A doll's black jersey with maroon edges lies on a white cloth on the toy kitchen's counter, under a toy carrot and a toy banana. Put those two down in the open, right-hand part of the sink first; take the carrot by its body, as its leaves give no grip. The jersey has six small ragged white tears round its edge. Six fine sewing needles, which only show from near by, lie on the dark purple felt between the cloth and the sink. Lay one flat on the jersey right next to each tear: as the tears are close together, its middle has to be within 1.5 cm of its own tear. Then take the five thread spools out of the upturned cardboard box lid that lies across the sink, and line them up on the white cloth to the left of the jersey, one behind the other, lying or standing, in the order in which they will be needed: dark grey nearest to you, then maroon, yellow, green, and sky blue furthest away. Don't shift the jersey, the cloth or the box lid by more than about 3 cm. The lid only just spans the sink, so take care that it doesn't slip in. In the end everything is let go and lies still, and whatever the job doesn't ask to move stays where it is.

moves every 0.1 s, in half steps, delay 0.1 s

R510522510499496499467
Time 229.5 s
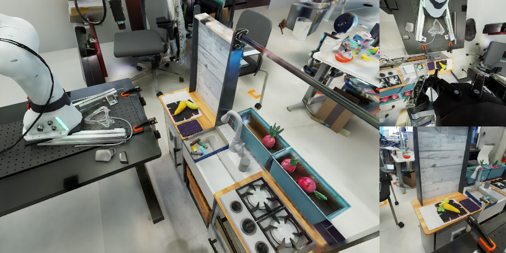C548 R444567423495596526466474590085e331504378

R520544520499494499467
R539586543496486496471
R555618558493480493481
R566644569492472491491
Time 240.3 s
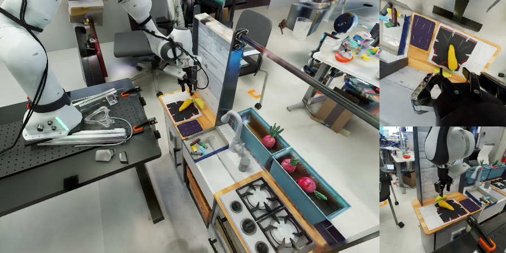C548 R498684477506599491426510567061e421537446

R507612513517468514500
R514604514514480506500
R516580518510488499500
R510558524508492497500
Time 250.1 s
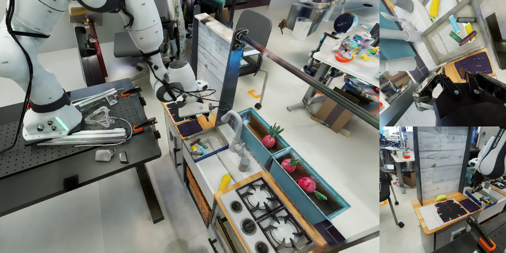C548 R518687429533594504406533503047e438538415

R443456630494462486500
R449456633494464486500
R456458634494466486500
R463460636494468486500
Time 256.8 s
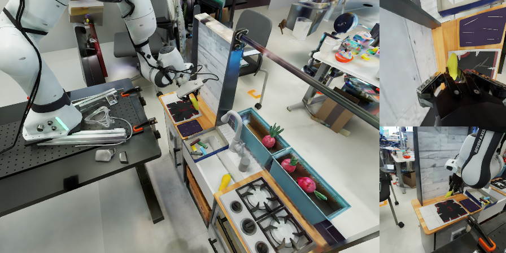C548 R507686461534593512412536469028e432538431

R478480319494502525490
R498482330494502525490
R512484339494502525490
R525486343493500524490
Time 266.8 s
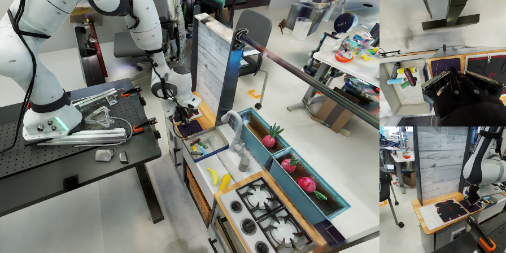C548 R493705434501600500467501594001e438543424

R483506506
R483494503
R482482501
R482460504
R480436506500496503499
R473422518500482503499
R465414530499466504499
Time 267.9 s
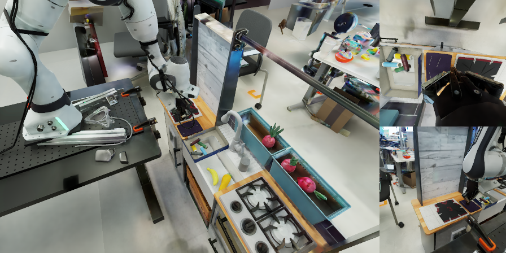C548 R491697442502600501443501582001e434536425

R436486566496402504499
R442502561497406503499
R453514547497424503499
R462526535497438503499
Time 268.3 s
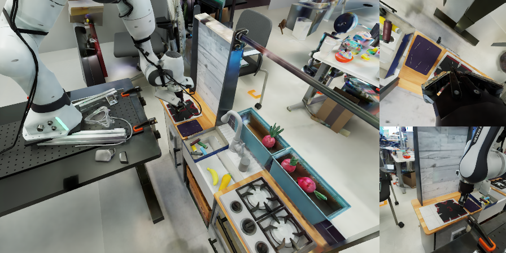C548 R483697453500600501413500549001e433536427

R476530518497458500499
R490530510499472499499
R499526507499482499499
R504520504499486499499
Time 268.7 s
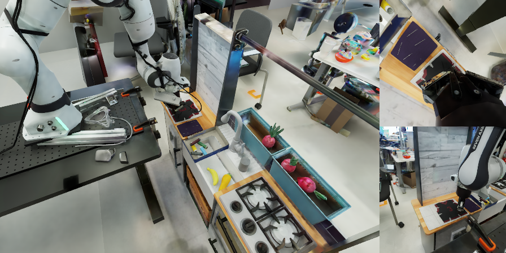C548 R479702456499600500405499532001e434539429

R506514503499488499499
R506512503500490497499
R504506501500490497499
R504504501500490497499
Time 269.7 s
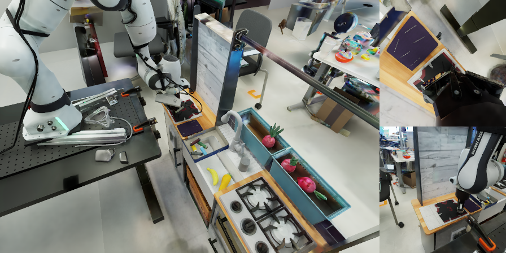C548 R479705457499600500404499529001e435541430

hold
hold
hold
R501504499499500499516
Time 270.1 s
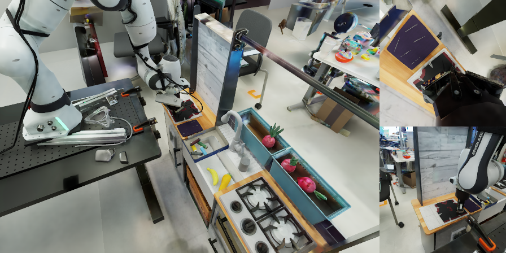C548 R479705457499600500404499527001e435541430

R501504499499500499516
R501502499499500499513
R494502500
R492502500
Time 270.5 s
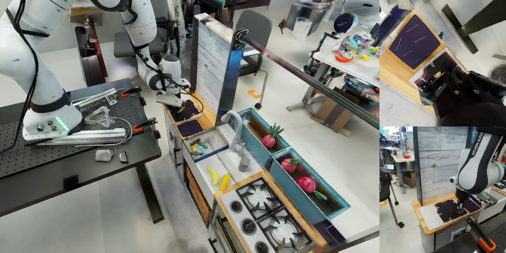C548 R480705457500600500404500527017e435542430

R492502500
R492502500
R492502500
R492502500
R492502500
R492502500
R489484500
R486466497
R486444497
R487424496499502501500
R493418482500516503500
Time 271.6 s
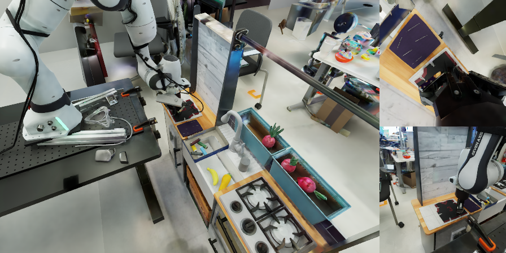C548 R481704457501600500404501527017e434541430

R497420469499530504500
R504436448499556504500
R512450432499574507500
R517462421499590507500
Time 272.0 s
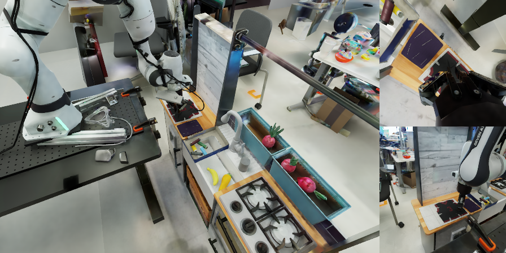C548 R484698454503600501409502541017e433537428

R523470415501602507500
R527472417501606507500
R530472422501606507500
R530486434501598507500
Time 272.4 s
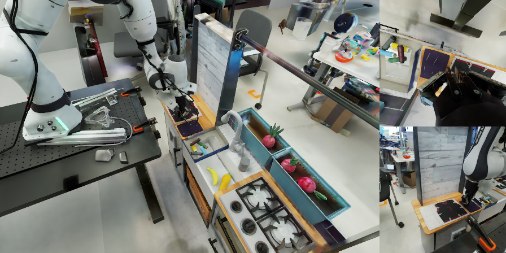C548 R490697441503600499437502578017e434536425

R527502445503590506500
R518518462503572506500
R511532472503558506500
R506534486504540507500
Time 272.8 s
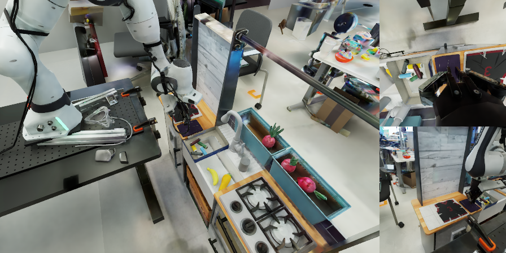C548 R495698432503600498473502596017e435538424

R501530496504528507500
R500520503504518504500
R499514507504514504500
R497508508504512504500
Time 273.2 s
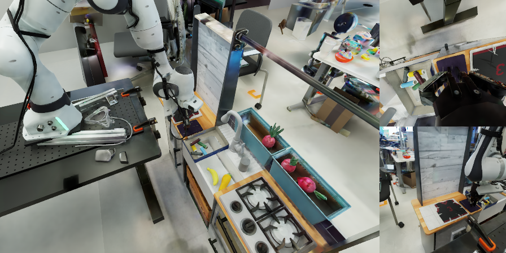C548 R496704429501600498483502598017e438543424

R497504508504510504500
R497504508506510503500
R497508508506510503500
R497508508506510503500
R497508508506510503500
R497508508506510503500
R497508508506510503500
R497508508506510503500
R497508508506508503500
R497508508506508503500
R497508508506508503500
R497508508504508504483
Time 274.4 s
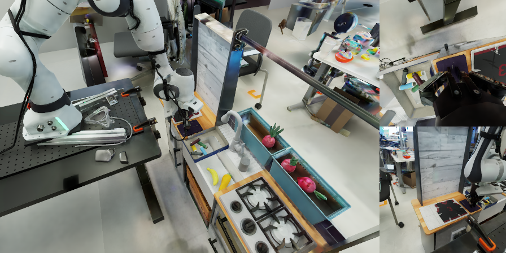C548 R496705429501600498484502599017e438544424

R497508508503508503483
R497508506503508503487
R497508497503510503500
R497508494503510503500
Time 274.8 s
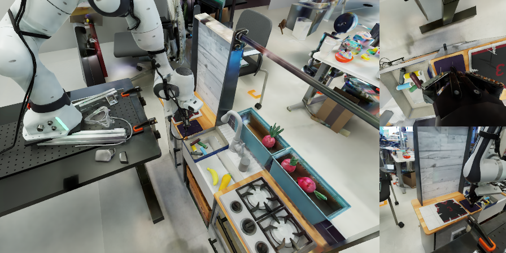C548 R496705431501600499483501599001e438544424

R497508494503510503500
R497508494503510503500
R497508494503510503499
R497508494503510503499
R497508494503510503499
R497508494503510503499
R497508494503510503499
R497508494503510503499
R496494493503510503499
R494482489503510503499
R492458491503510503499
R492436494503512503499
R477422520503524503499
R457414548504536504499
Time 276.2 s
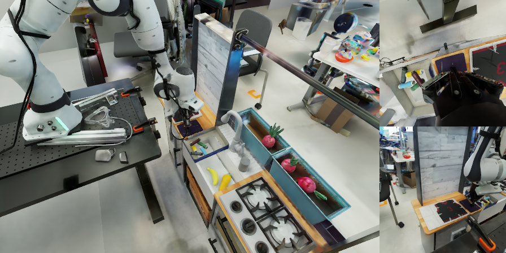C548 R497704430502600499485501599001e438543425

R428424589503552506499
R405440617503564508499
R391454637501574507499
R386462644501580507499
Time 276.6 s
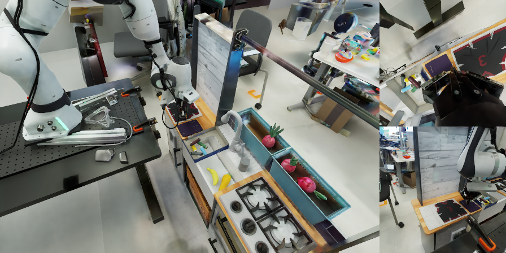C548 R492698443503600500507500600001e432538432

R394480631501580507499
R402496620501576507499
R421510587501564507499
R440524562501554507499
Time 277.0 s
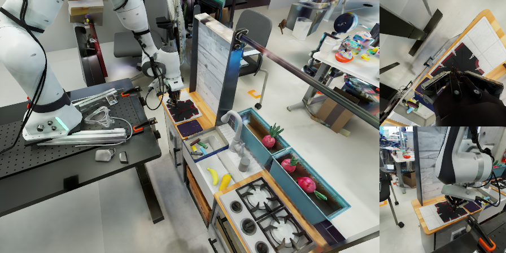C548 R479698466503600500541499591001e421538447

R463528531501538507499
R484528513501526507499
R494520503503518506499
R497514503503514506499
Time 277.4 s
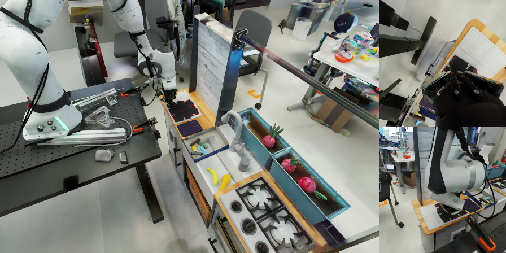C548 R473703471502600499554500584001e418542453

R496510504504512504499
R494506506504510504499
R493502507504510504499
R493502507504510504499
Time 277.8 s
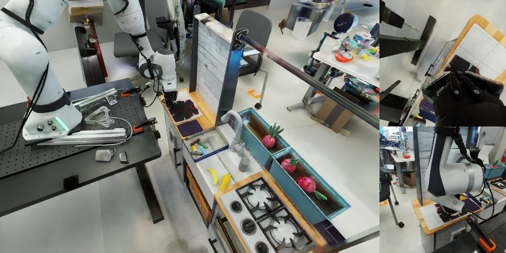C548 R473705471502600498555501584001e418544454

R493502507504510504499
R493502507504510504499
R493502507504510504499
R491502506504508504499
R491502506504506504499
R491502506501504504499
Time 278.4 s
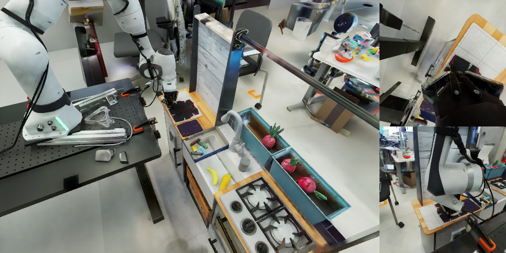C548 R473705471502600499557500582001e419544454

R491502506
R491502506
R491502506501504504516
R491502506501504504516
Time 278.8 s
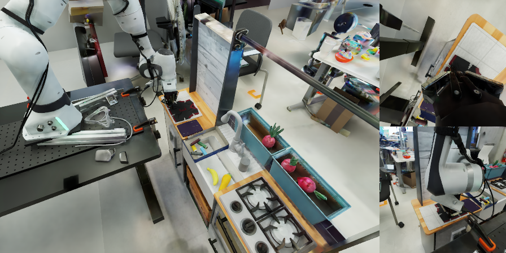C548 R473705471501600499557500582002e419544454

R493502507501502504514
R493502507
R493502507
R491502506
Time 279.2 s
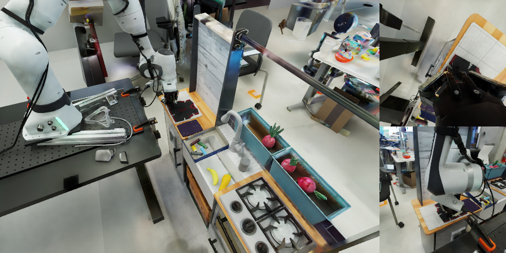C548 R474705471501600499558500582017e419543454

R491502506
R491502506
R491502506
R491502506
R491502506
R490484504
R490466501
R492446497
R492426494501500504500
R504420467501486504500
R510422439500474506500
R524438394499454507500
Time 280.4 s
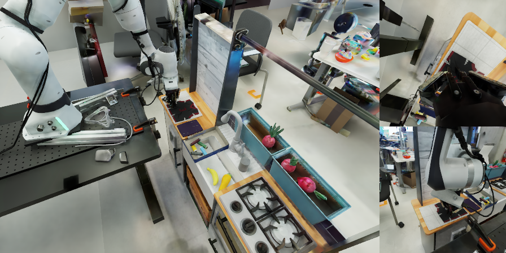C548 R477700470503600500556498583017e419541452

R537454359500438508500
R551464333500426508500
R560470325501420507500
R557484339501422507500
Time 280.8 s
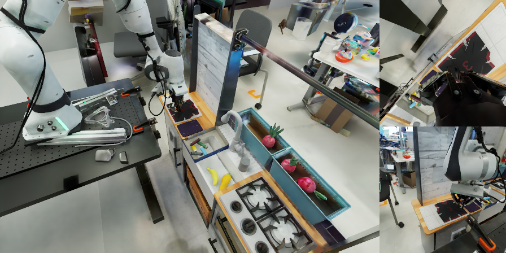C548 R486698450502600498530501595017e426538441

R553500360503424506500
R541512400504438504500
R533526431504448504500
R520530466503464503500
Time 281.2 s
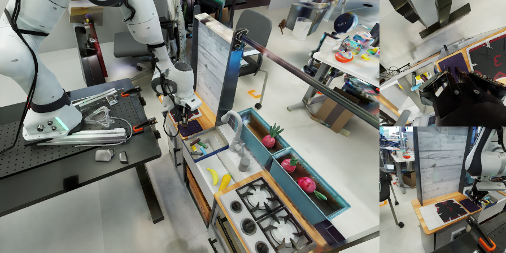C548 R496699426501600499497501600017e436539424

R509532492501476501500
R501524507501486501500
R500516511500490500500
R503512508500492500500
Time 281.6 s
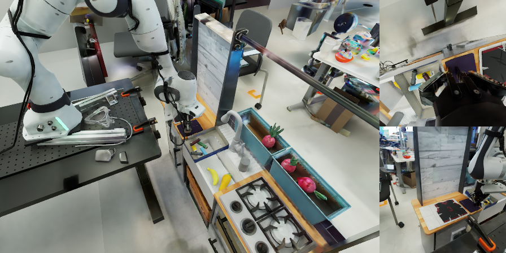C548 R497705423499600500487500599017e439543420

R504510504500492500500
R504508504500492500500
R504508504500494500500
R503508503500494500500
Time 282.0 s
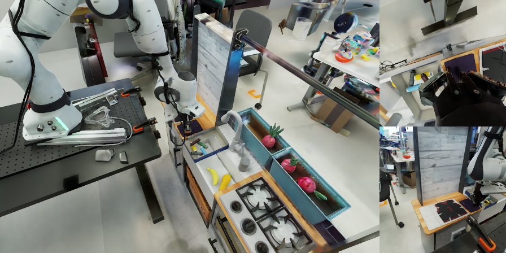C548 R497705423499600500487500599017e440544420

R503508503500494500500
R504508504500494500500
R503508503500494500500
R503508503500494500500
R503508503500494500500
R503508503500494500483
R503508503500494500483
R501508501500494500487
R500508494
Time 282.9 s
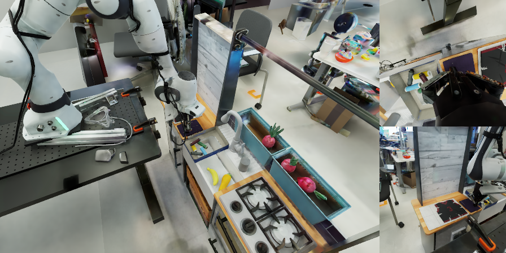C548 R497705424500600500486500599002e440544420

R500508492
R501508493
R501508493
R501508493
R501508493
R501508493
R501508493
R500508492
R501508493
R497494492
R493482490
R492458491
R492436494
R484422518500500500499
R473412544499504501499
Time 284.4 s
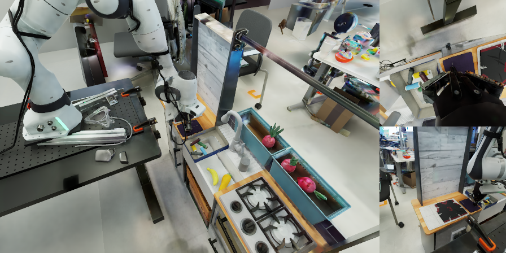C548 R499704425500600501486499599001e439543421

R453424586497512503499
R436440620499520504499
R423456650497528506499
R419464662497532506499
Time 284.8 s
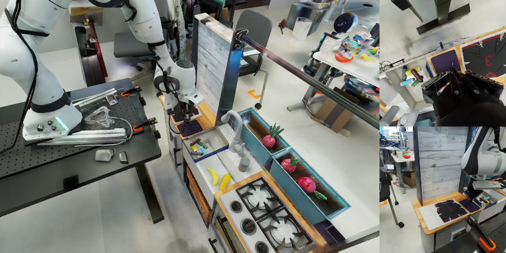C548 R497698438502600501492499600001e434539427

R422468662497534506499
R429468661499534504499
R443482644499532504499
R454498627499530504499
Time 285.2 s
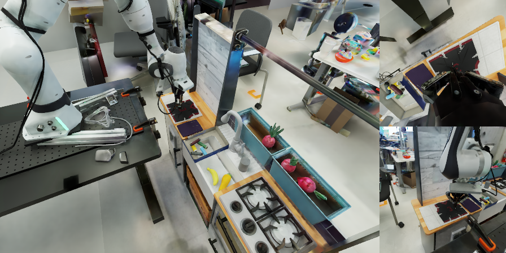C548 R486696465501600501508499600001e425539443

R469516593497524503499
R479530566497520503499
R489532534497514503499
R496530513497510503499
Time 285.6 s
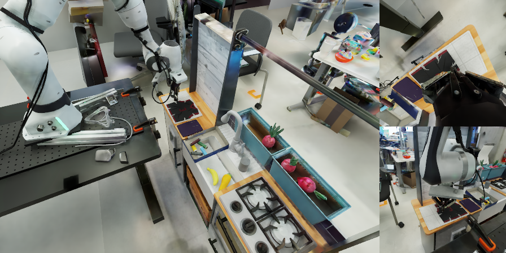C548 R480699481501600501518499598001e419542452

R501520501497506503499
R503512497
R501506499
R500504500
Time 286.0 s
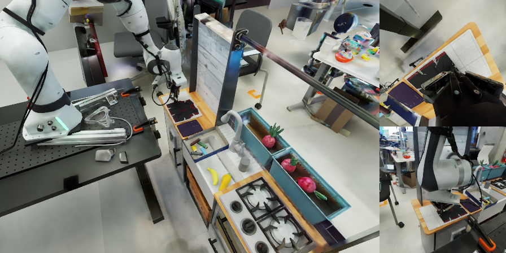C548 R480704482501600500520500598001e420547454

R499502501
R499502501
hold
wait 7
R497502500500504503516
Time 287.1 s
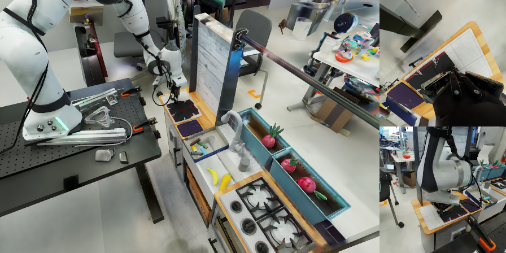C548 R480705482501600500520500598001e420547454

R497502500500504503516
R497502500500502503514
R494502500
R494502500
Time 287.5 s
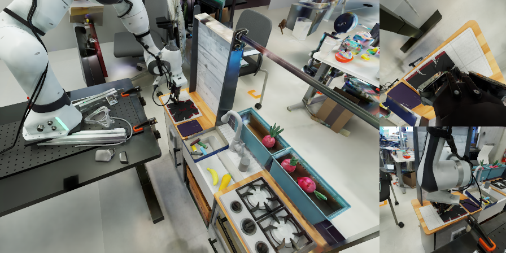C548 R481705482501600500521499598017e420547454

R494502500
R494502500
R494502500
R494502500
R494502500
R494502500
R493484499
R492466497
R492446494
R494424491
R509420466499492504500
R519422439499486504500
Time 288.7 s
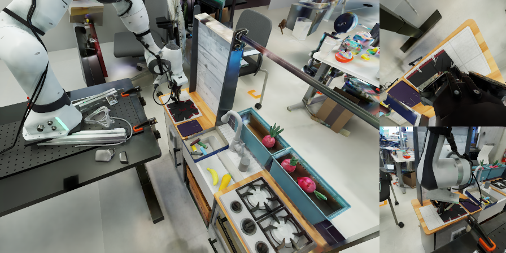C548 R482702482502600501521499598017e420546453

R540436395499472504500
R557452362499464504500
R573464335497456506500
R581470326499452507500
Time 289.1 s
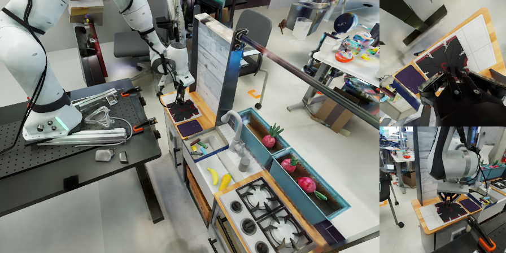C548 R491698470502600500511500599017e424543447

R575484343500452506500
R573496366503452506500
R558510403504460504500
R545522429503466503500
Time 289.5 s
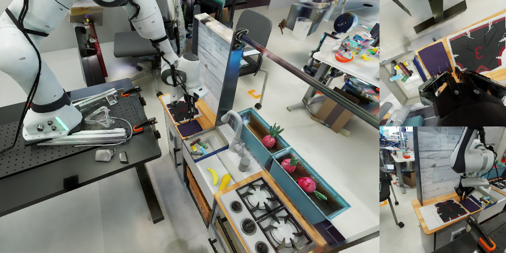C548 R505698443501600499491501600017e434543433

R527528465500474503500
R514528489500482503500
R504520504500486503500
R501514510501490501500
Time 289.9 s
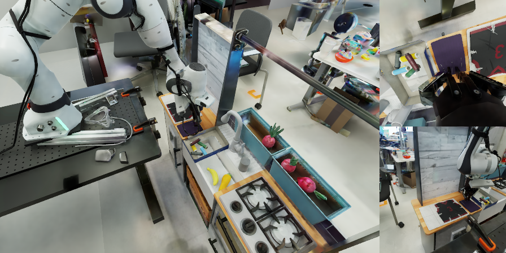C548 R509703435500600500482500598017e439548427

R501506507501490501500
R503502503500492500500
R504502501500492500500
R504508501500492500500
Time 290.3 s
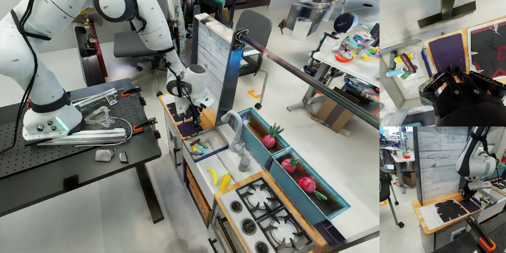C548 R509705436500600500481500598017e439550427

R504508501500492500500
R504508501500492500500
R504508501500492500500
R504508501500492500500
R504508501500494500500
R504508501500494500500
R504508501500494500500
R504508501500494500500
R504508501500494500483
R504508501500494500483
R504508499500494500486
R503508492499494501500
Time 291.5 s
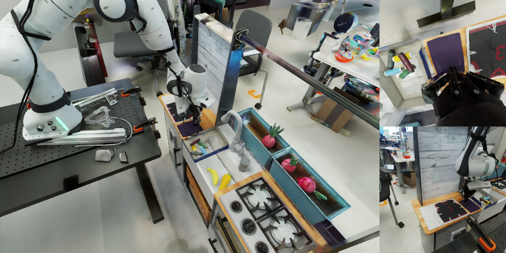C548 R509705438500600500481500598002e439550428

R503508489499494501500
R503508489499494501500
R503508489499494501500
R503508489499494501499
R503508489499494501499
R503508489499494501499
R503508489499494501499
R503508489499494501499
R503508489497494500499
R499496487497494500499
R494482486497494500499
R493460490497496500499
R493436493
R483422520499512501499
R472412548499528501499
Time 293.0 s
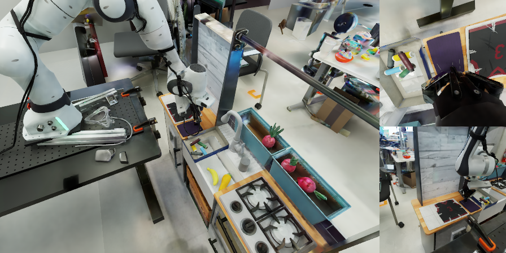C548 R510704438500600501481499598001e439550428

R450424592497552503499
R433438626497570503499
R423454650497584503499
R420464658497590503499
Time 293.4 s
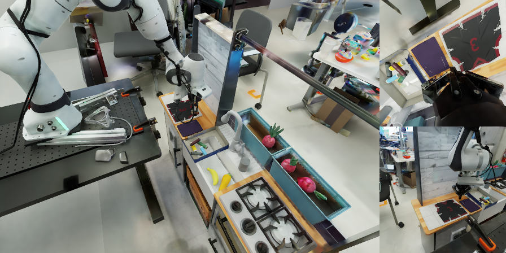C548 R507698453501600501508499600001e433546436

R427480645497590503499
R439496631497586503499
R460514599499570501499
R477526573497556500499
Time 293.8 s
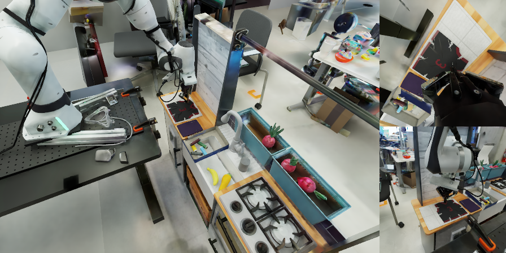C548 R495697478500600501550499587001e423546451

R493530535497536500499
R503526514497522503499
R508518500499512501499
R510510496499508501499
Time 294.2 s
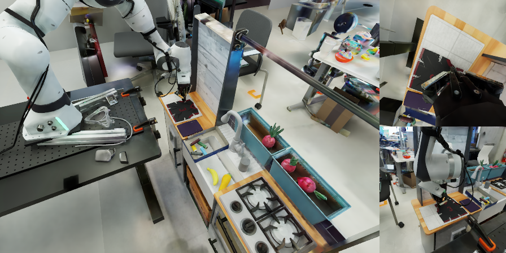C548 R492703485501600500565499576001e419552457

R507504496
R504500499
R504500499
R501504499
